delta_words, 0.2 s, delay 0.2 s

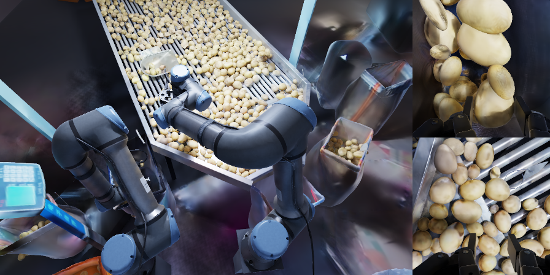R -126 915 718, -6 100 7, 8 -6 99, 37. L -389 1290 498, 0 100 0, 93 0 38, 48. Camera 1064, -1 83 55, 100 1 0

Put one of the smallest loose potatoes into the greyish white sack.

R left 65 down 51 away 34 tipnear 3 ccw 14 tipright 4 close 7 L near 1 tipaway 0 open 8
